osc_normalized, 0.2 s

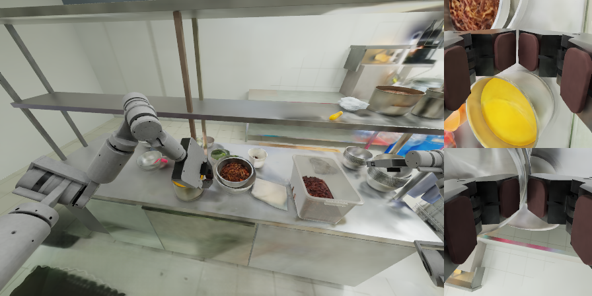R 755 -919 145, 70 -29 -66, 23 96 -17, 19. L 567 64 220, 45 -26 -86, -85 15 -50, 14. Base. Camera 54 -1 769, 82 1 -58, 0 -100 -1

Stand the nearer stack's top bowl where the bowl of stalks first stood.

[-0.002, -0.003, -0.002, 0.000, 0.001, 0.000, 0.64, 0.000, 0.000, 0.000, 0.000, 0.000, 0.000, 0.73, 0.000, 0.000, 0.000]
